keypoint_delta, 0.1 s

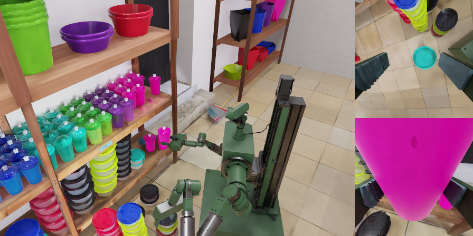R -95 1277 1571, -92 14 37, 38 1 93, 76. L -65 1150 794, -27 96 6, 78 18 60, 86. Base. Head -33 28. Camera 1535, 0 56 83, 100 0 0

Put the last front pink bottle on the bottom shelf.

R502530503516501538485499462 L500500500 B500500500 E500500
